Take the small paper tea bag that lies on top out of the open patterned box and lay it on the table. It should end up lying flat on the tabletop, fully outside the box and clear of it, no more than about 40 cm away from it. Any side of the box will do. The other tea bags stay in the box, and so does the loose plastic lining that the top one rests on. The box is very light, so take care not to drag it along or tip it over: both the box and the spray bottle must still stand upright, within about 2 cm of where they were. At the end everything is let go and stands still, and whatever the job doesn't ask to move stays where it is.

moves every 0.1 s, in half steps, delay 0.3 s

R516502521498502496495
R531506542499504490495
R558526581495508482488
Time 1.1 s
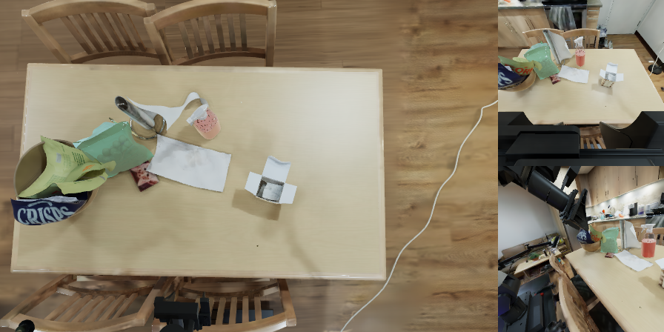C583 R461767203502568573600501496074

R584552609492512473492
R597580620490514469487
R599592618491514465494
R596594614495514463486
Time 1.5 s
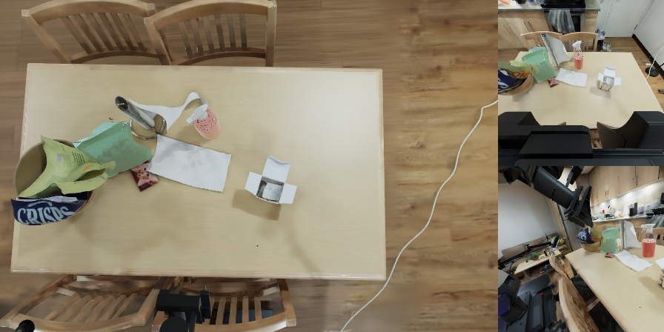C583 R465766210506567574600498494059

R596590614497514462493
R596592614499514462486
R598596612499516460493
R598602606499516460491
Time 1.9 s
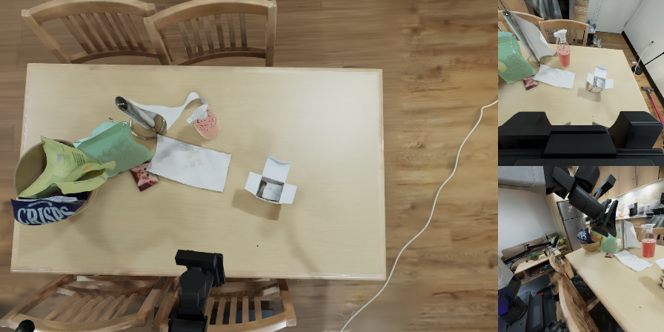C583 R477782228519570568598484489040

R598606602497516460500
R593600591497516464500
R590592583497516466500
R579576566498512472500
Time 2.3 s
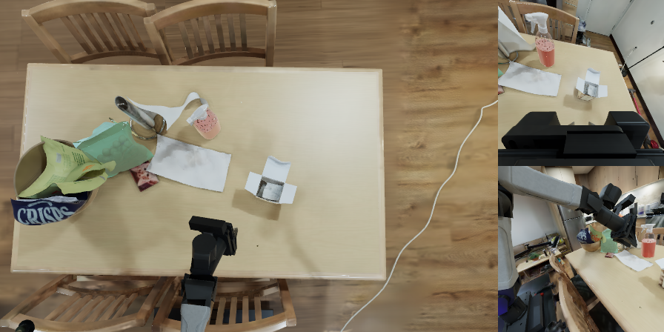C583 R488798245535567566593468484026

R570566556498510476500
R557554537495508484500
R550548528495506488500
R539544513493504491500
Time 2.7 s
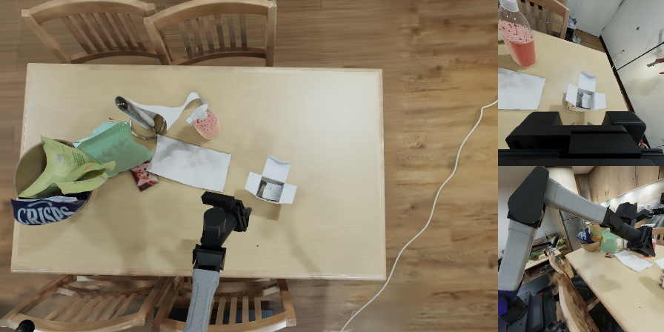C583 R499811259547562563587456479024

R532544504492504493500
R522544496490504495500
R519546491490504495500
R517544489488504497500
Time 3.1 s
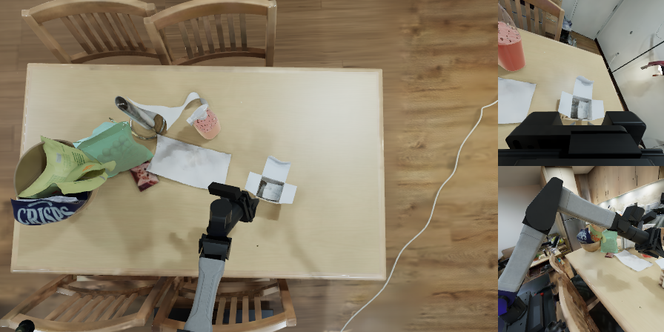C583 R504813265550558564585452477024

R517544489488502497500
R515546487488502497500
R515548485488502497500
R513544485488504497500
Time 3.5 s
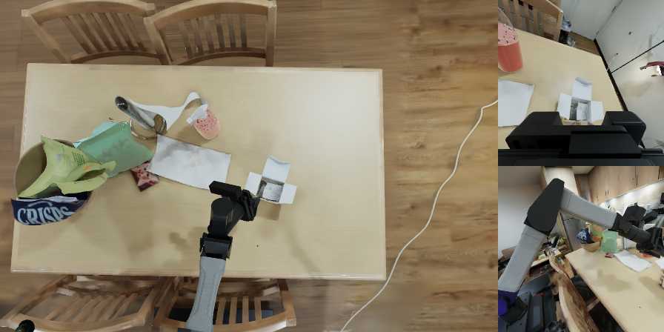C583 R504813266551557564584452476024

R511532487492502497500
R505514492
hold
hold
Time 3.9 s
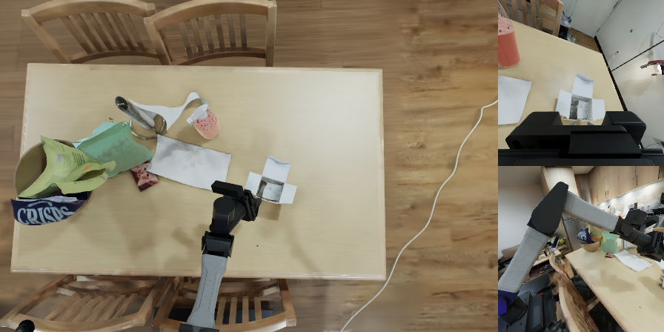C583 R506818265552559561584450477024

hold
hold
hold
hold
R498496498
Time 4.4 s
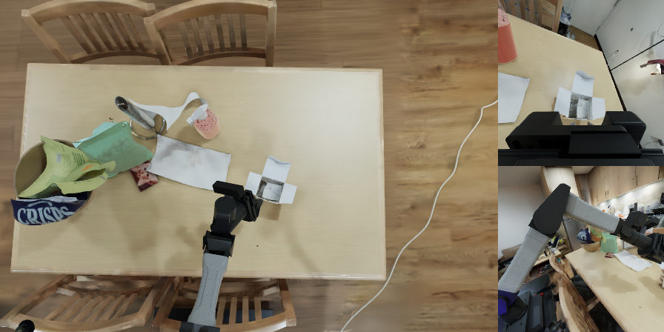C583 R507819264553560561583449478024

R498494500
R498492502
R498490502
R498490504
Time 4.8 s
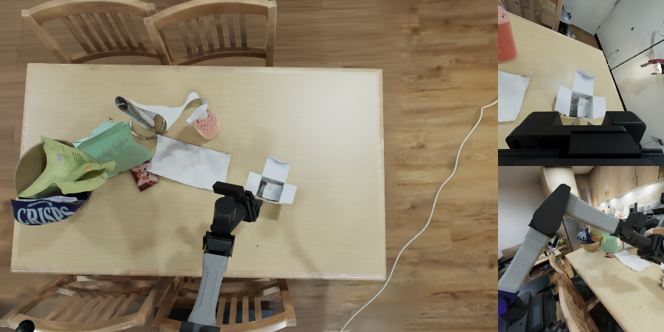C583 R506820264552560560583449478024

R498492502
R498490502
R498492502
R500492502
R498492502
R505498510
R511506517
R518514527
R525522536
R531540537
R530564526492500503500
R527578516488500505500
R521576512486498505500
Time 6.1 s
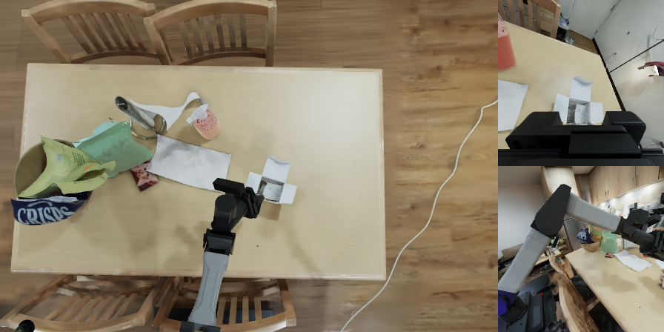C583 R508816268553556563583449475024

R515572509486496505500
R513566509488496505500
R511562509488496505500
R512562505488496505500
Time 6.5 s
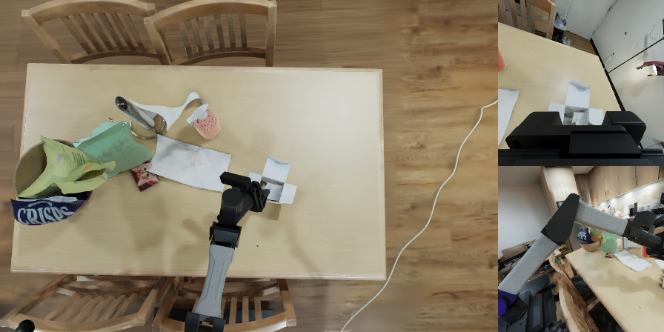C583 R512819272555555563582449473024

R510564501486496505500
R508564499485496507500
R504562494485496507488
R503560492485496507488
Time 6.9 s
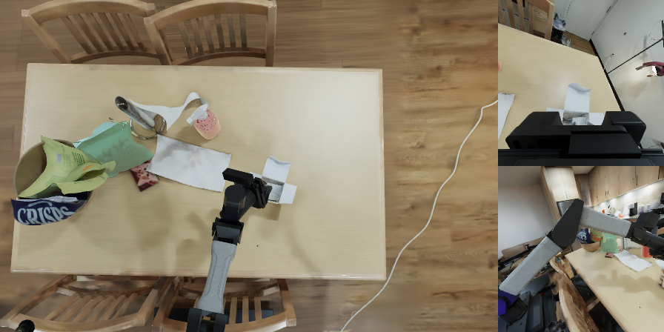C583 R514820275555554563581449473024

R501558490485496507500
R501556492485496507500
R501556492488496505500
R501552490488496505500
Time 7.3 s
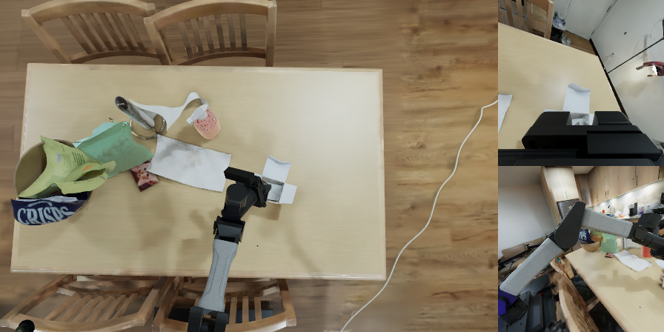C583 R515821275556555563581449473011

R499540490490498503500
R503518492494500500495
R506502494498504498495
R508496495498506496492
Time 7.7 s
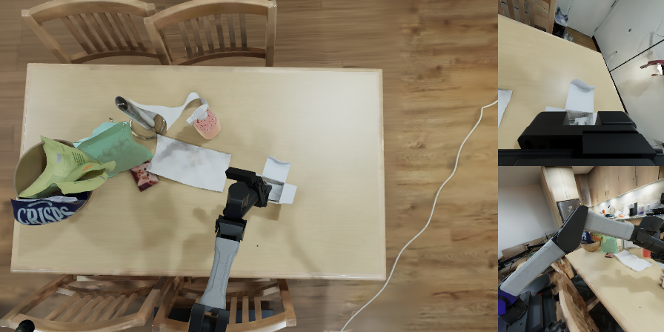C583 R515826275554558561583449476013

R512490497502508494500
R512480499504508494500
R512468501507508492500
R514450503511508493500
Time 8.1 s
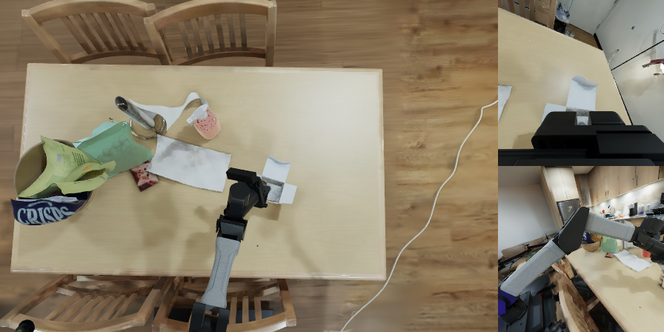C583 R515828274553560560583449477000

R513432507513508491500
R512412507515508491500
R512390507517508491500
R512368505519508491500
R512346503521508490500
R512348507523508490500
R512342507525508490500
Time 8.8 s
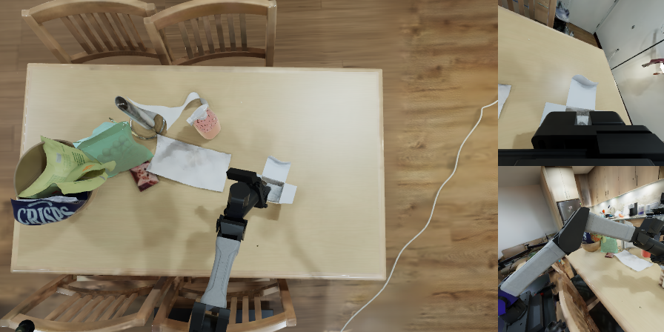C583 R516828274554560559583449477000

R510346503523506490500
R510370499519506491500
R510390499517506491500
R508408499515506493500
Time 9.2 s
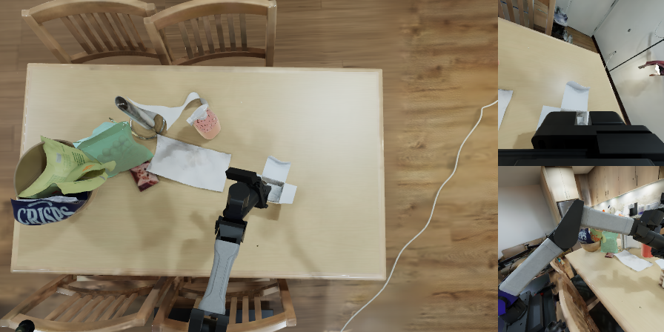C583 R516819274554558561582449475000

R508418499513508493500
R508418499513508493500
R510416501515506493500
R508416503517506493500
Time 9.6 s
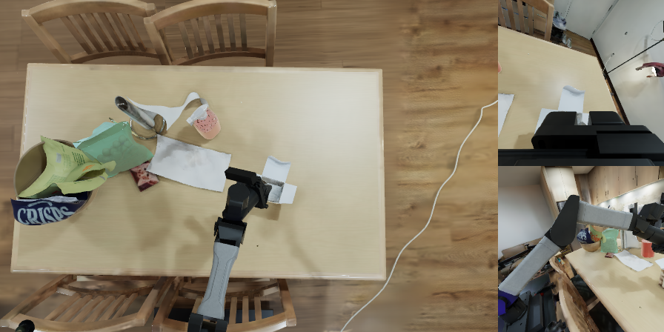C583 R516814274554556562582449475000

R506422504517504493500
R504446504512504495500
R502484504
R498520502
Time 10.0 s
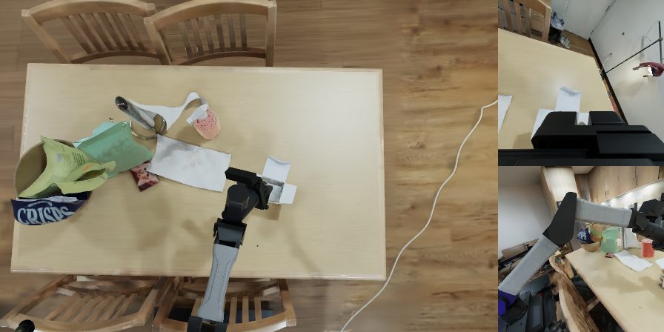C583 R517808274557554562581448472000

R496536500494498502500
R496536502494498504500
R496536502494498504500
R496534502494498504500
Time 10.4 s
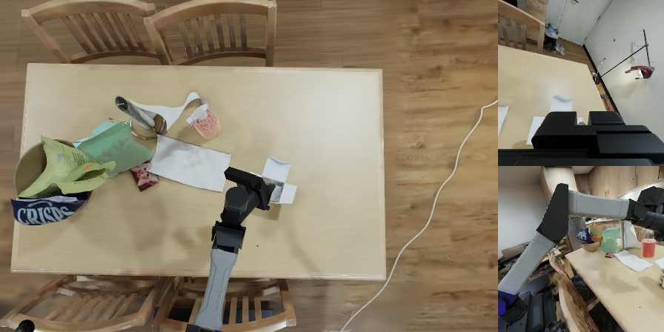C583 R518799274559549564579448467000

R496534502
R496532502
R496526502
R496514502
hold
R498490502
R498490502
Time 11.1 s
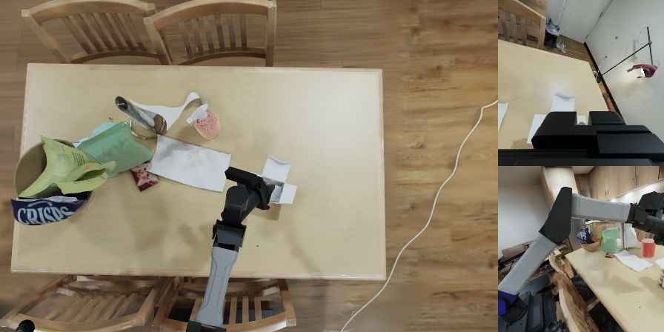C583 R518804274559551563579447469000

R498490502
R498488502
R500488502
R500490500
R500494500
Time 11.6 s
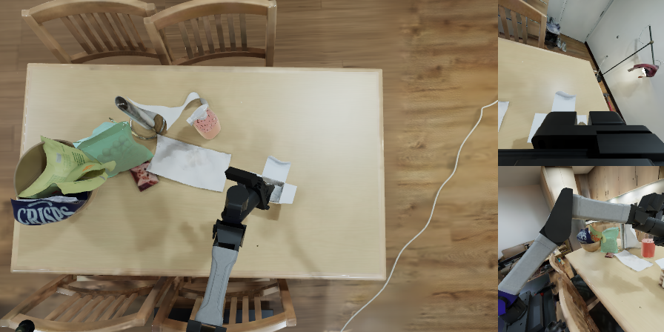C583 R517804274558551563579447469000

R500496498
hold
R492508499500500500514
R484518501498498502508
R474536502494498504516
R468556502492496505505
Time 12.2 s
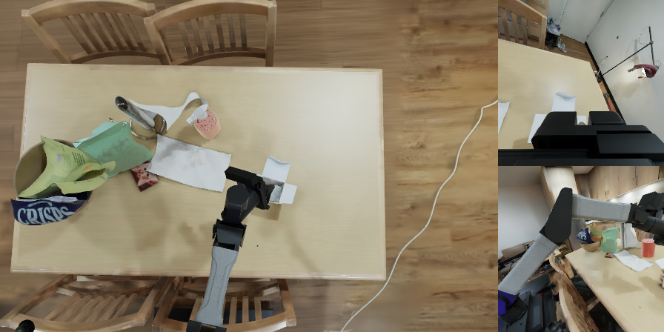C583 R517804274558551563579447469000

R462574501487496507516
R460594501485494509507
R468608498483494509505
R480606494483496509500
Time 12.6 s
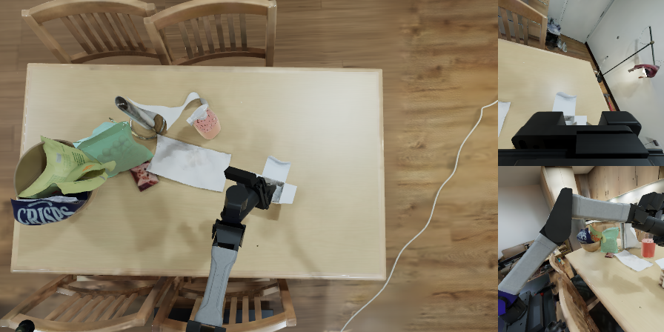C583 R516804274558552563580448470020

R489590491485498507500
R496574494490498505500
R500560496494500504500
R502552498
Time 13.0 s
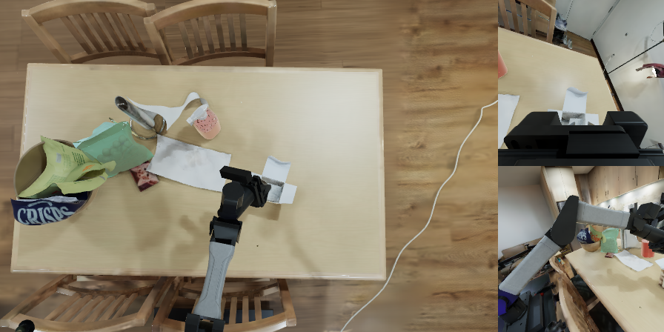C583 R512814275554557562582449475026

R500548500
R504548502
R506546502
R508542503
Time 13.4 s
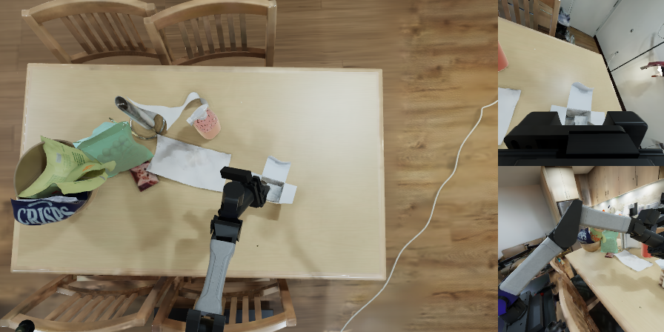C583 R512820274553559561583449478026

R510536505
R512532505
R514528505
R512528503
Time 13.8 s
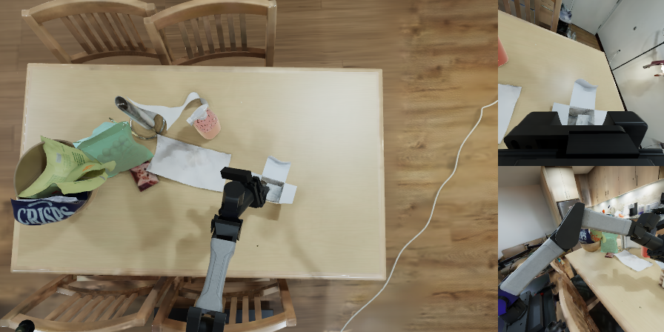C583 R512823274552561560584449479026

R512526503
R512526503
R512526503
R512526503
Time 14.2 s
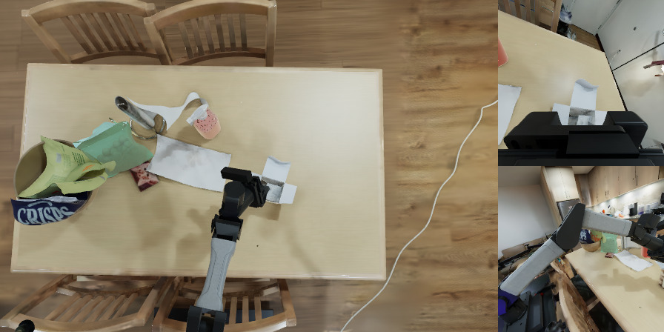C583 R512824274552561560584450479026

R510524501
R506514500
hold
R498496502
R498496500
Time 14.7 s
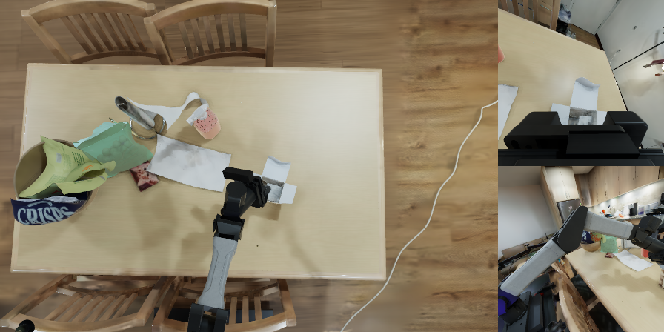C583 R513827275552561560584450478026

hold
R496500498
R496502496
R496500496
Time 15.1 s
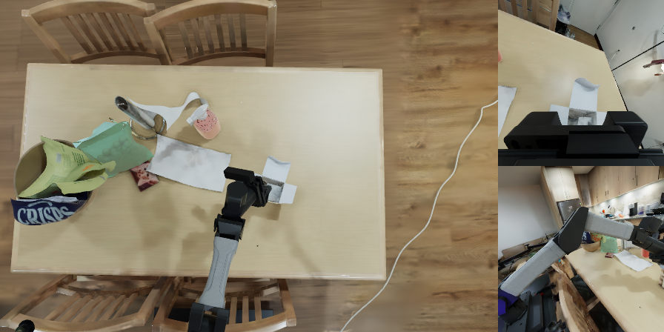C583 R514827275553560561583450477026

R496500498
R498496500
R498492502
R498492502
R498494500
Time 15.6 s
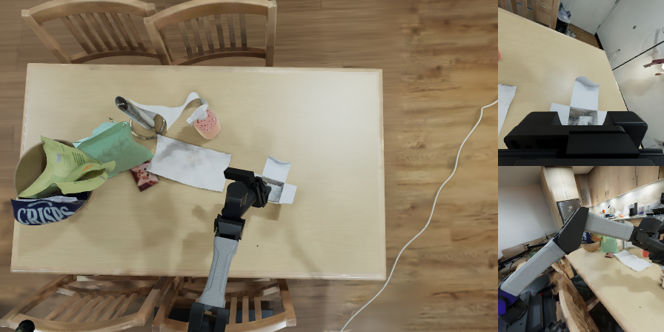C583 R513828274553560560583450478026

R498494502
R498494500
R500494500
R500494500
R500494500
R502498496
R507502492498502500500
R509504491496502500500
R509502489
R509504489
R511504489496502502500
R511500491496502500488
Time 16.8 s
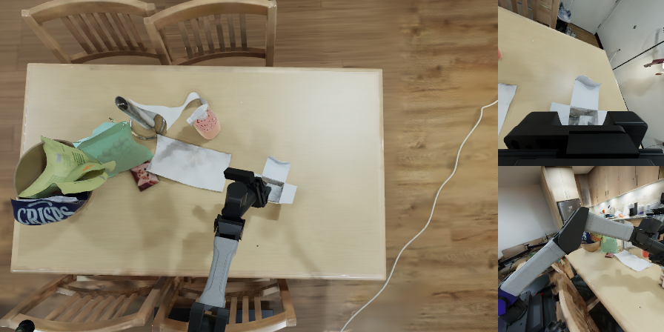C583 R513828274552560560583450478026

R511498493498502500488
R511496493
R511496493
R510496495
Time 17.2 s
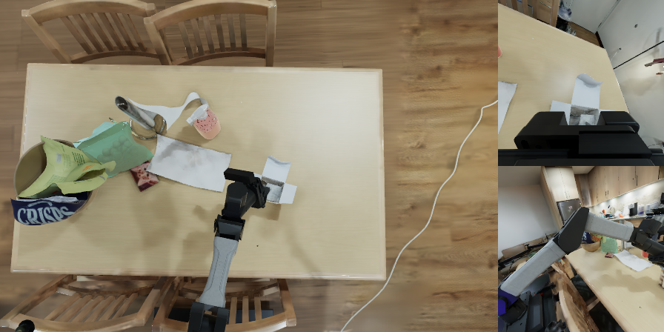C583 R513829274552561559584450478014

R508496495
R504496496
R506492498500502498494
R508488499500504496493
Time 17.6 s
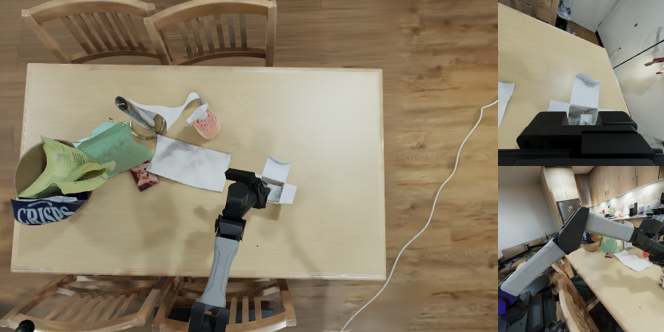C583 R514830273553562559583450478014

R510484499502506494488
R512480499503508492490
R510474503504506494492
R508466507506504494493
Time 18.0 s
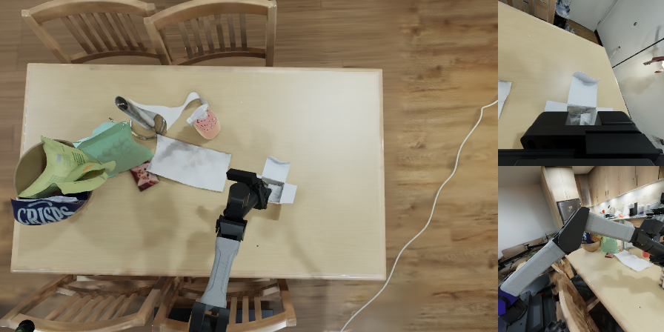C583 R515829272554561557583449477009

R505450510508502495493
R505434512512502495494
R503418514514500495495
R499404514514500497500
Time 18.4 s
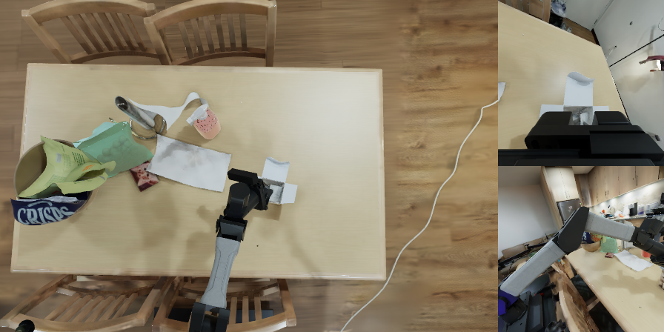C583 R517828272557560556581447475006

R495394510514500497500
R496388506514500497500
R496388506514500497497
R496392504514500497497
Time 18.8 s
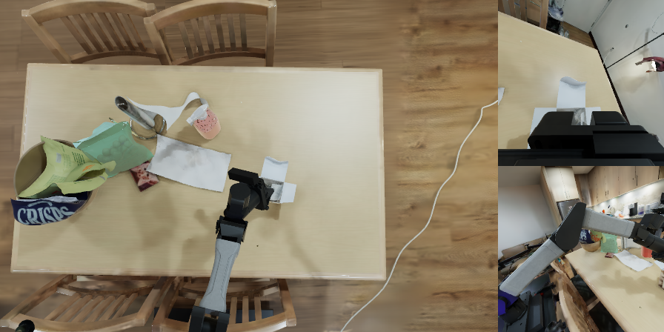C583 R518822272558558557580447473003

R496422504510500497497
R496446504508500499497
R496466504
R496474504
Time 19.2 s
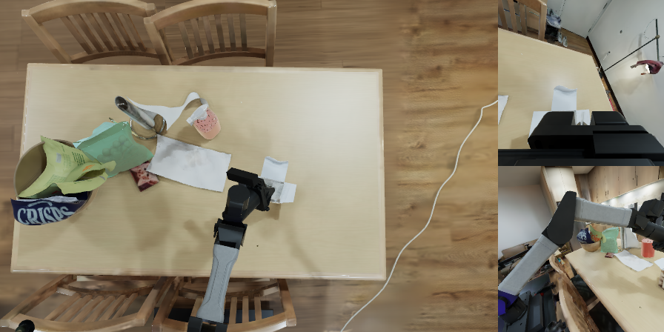C583 R518809272558555560580447471003

R496472506
R496472506
R496472506506500498497
R495472508506500498497
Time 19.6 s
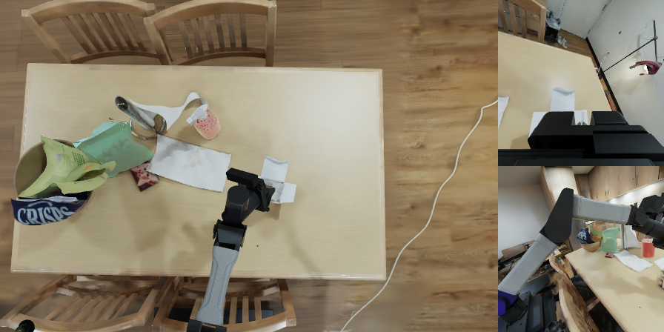C583 R517807272558555560580447470003

R498476506
R498482506
R500490504
R500496504
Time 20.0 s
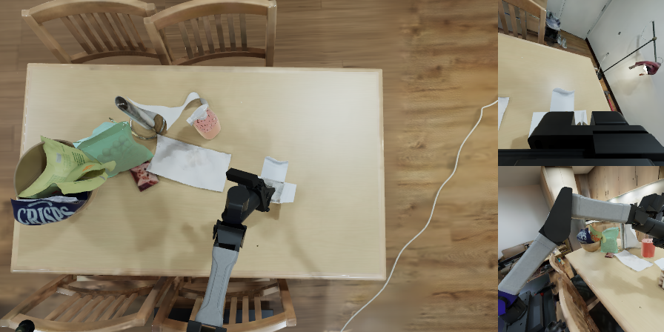C583 R517805272559554561580447470003

R500502500
R500506498
R500508498
R500508498
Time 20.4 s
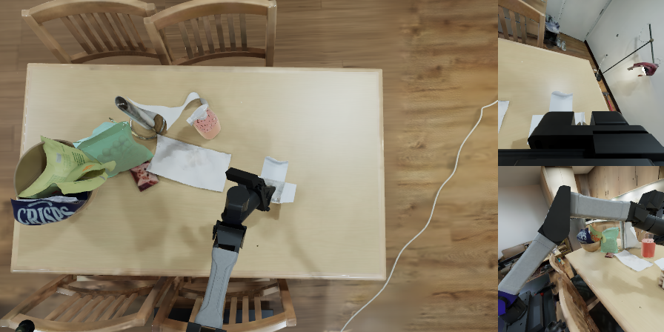C583 R518803273559552562579448469003

R500508498
R500508498
R500508498
R500508498
R502506498
R502508498
R500506498
R500506498
R500506498
R521496484
R540486469
R558476456498498498497
R576460450500498496497
R584444454503496492497
R576454456503492488497
R562476455501488484497
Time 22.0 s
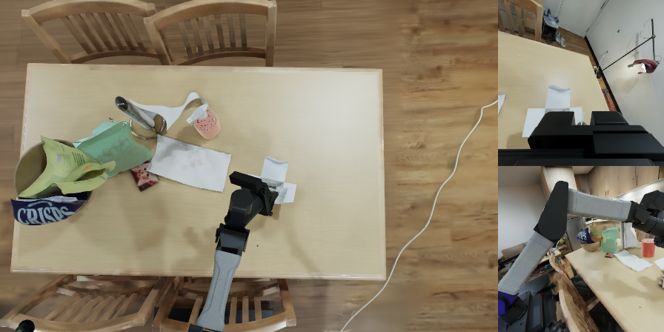C583 R521804267560555558579447470003

R546498455499486484497
R525528466497484484497
R510544475499486484497
R500552480501486482497
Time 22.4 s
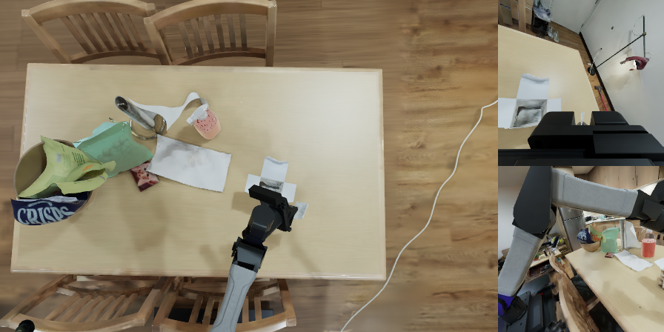C583 R534800256564554555575442469003

R493552483503486482497
R491544489506488480497
R490538495508490479497
R492536495508492477497
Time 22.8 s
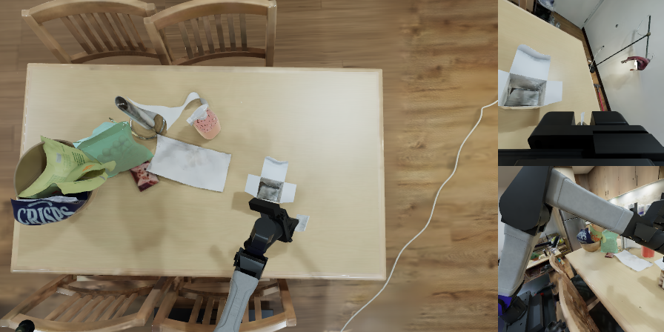C583 R535813247564555553574437476003

R488548493506492476497
R485566487500492476497
R485586487498494480497
R487606483493494481497
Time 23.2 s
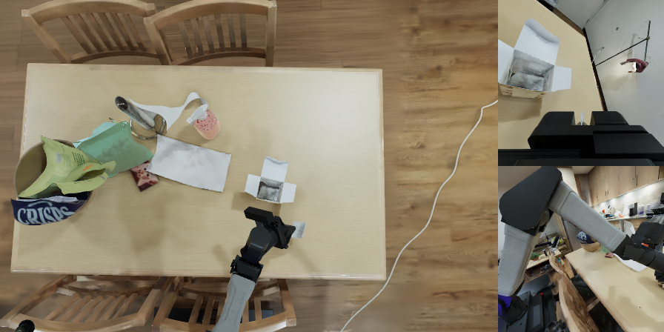C583 R534821242566552554570432479003

R489600483493496485497
R491592485495496490497
R495580492499496492497
R496568498500496494497
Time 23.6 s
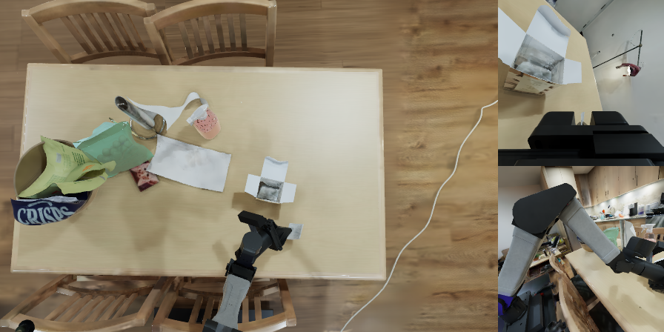C583 R532831240569546556565426481003

R494568496
R494558496
R494548498
R494536500498498496514
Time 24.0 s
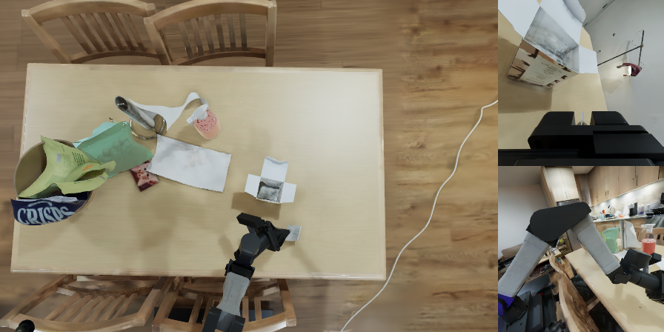C583 R531840239570545556563425482003

R494530502500498496513
R490526503498498496517
R484526505
R473520506
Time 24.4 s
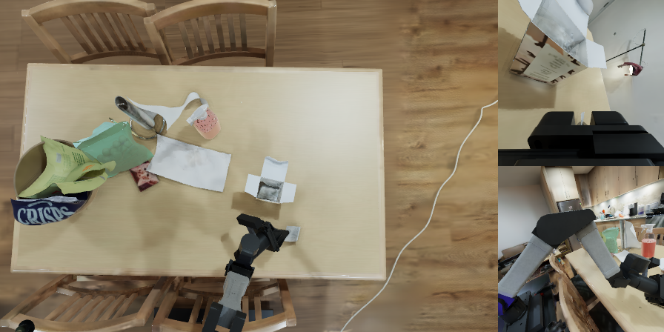C583 R531844238570545555563424482011

R465514507
R455498511498496500509
R449480510498498500509
R449448508498500500519
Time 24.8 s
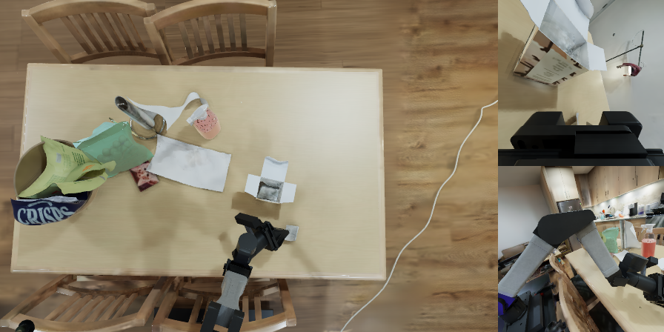C583 R529843239570544556562424482020

R451416506498502500514
R459388507502502500522
R466382503502502500513
R474412494498502502515
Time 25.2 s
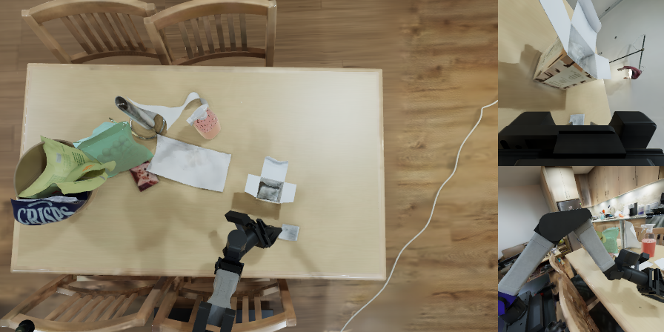C583 R521840241569545556562423485041

R481446487494502504506
R487488483490502503500
R491510483490502503500
R493514489492502503500
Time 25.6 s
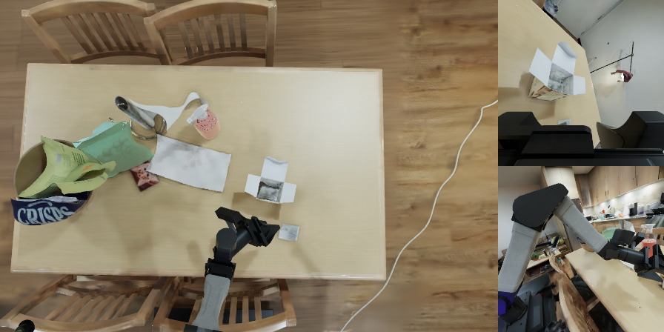C583 R517819245570540559561423481065

R492508493
R492506497
R494502500
R494500502
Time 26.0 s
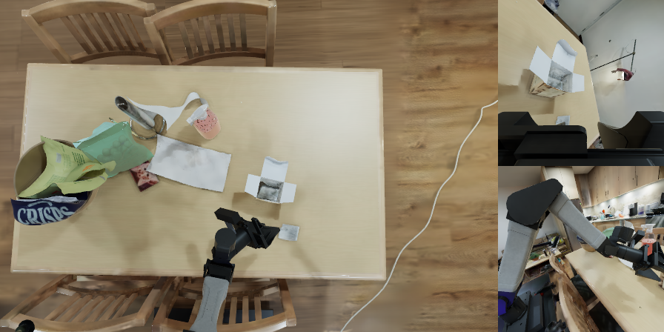C583 R516819243571543556561423483067

R496500502
hold
hold
hold
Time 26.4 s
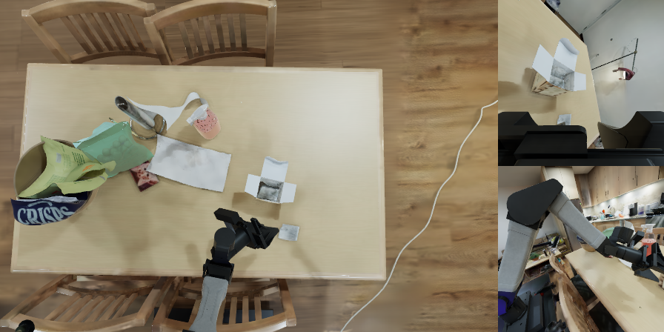C583 R516819243570544556562423484067

hold
hold
hold
hold
